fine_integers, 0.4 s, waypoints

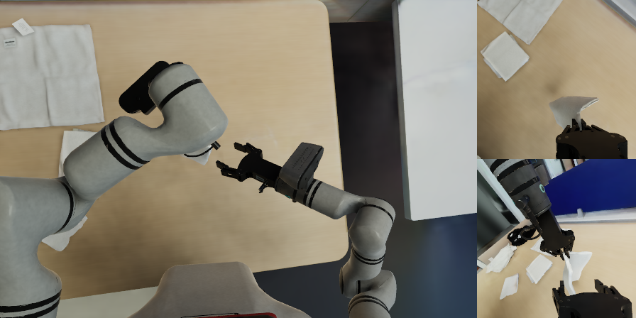R 320 -52 245, 36 73 -58, 65 -65 -40, 64. L 370 31 243, 0 0 -100, 71 -71 0, 9. Camera 305 8 855, 2 -13 -99, 0 -99 13
32034,-5237,24469,-22220,-6734,-8221,6420,37019,3092,24302,-28997,-12030,54,918

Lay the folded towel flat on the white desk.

31367,-4948,24070,-22195,-6627,-7955,6420,36972,3100,24232,-28977,-12020,40,0
